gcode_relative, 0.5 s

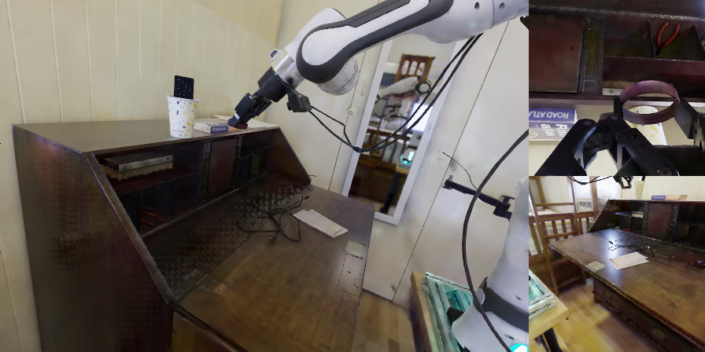R 696 -60 323, 61 2 -79, -1 100 1, 55. Camera 366 587 421, 31 -90 -32, -91 -38 17

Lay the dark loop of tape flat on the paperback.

G91 G1 X35.3 Y-48.8 Z4.5 A0.0 B-1.1 C-3.8 S15.2
